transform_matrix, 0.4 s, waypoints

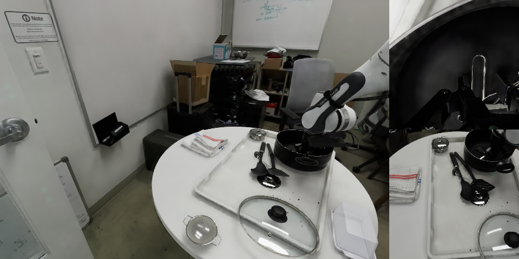R 579 -311 20, 0 -1 -100, 76 65 -1, 36. Camera 434 606 598, 61 -64 -47, -72 -69 -1
matrix: -0.647 0.762 0.001 0.579 0.762 0.647 -0.010 -0.311 -0.009 -0.006 -1.000 0.020; gripper: 0.036

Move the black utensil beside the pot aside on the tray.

matrix: -0.637 0.771 0.005 0.592 0.771 0.637 0.002 -0.300 -0.002 0.005 -1.000 0.162
